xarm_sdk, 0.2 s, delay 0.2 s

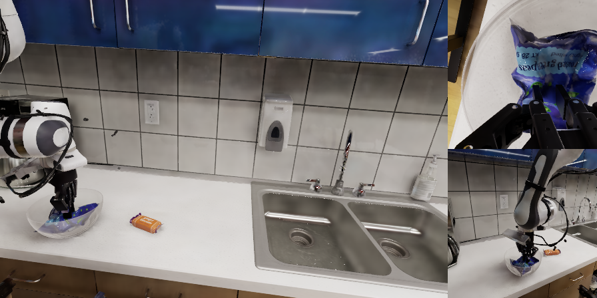R 476 157 67, 0 0 -100, 93 36 0, 21. Camera -72 -358 499, 95 7 -31, 9 -99 6
arm.set_servo_cartesian([475.9, 157.2, 66.5, -179.9, 0.1, 111.0])
arm.set_gripper_position(206)

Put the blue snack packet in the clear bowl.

arm.set_servo_cartesian([474.6, 156.7, 81.5, -179.9, 0.1, 111.0])
arm.set_gripper_position(780)
